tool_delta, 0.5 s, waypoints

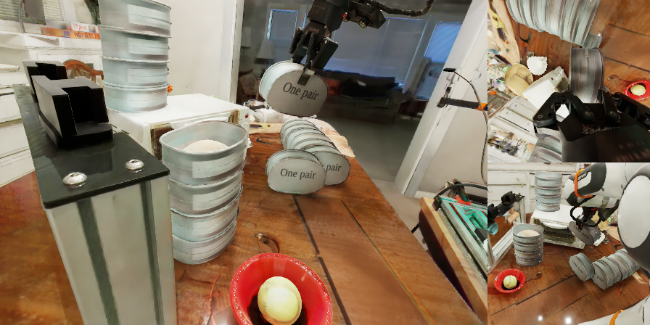R 133 49 598, -23 96 13, 30 20 -93, 56. Camera 363, 4 44 90, 100 -10 0

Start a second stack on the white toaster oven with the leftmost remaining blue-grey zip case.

R377364522546473449460
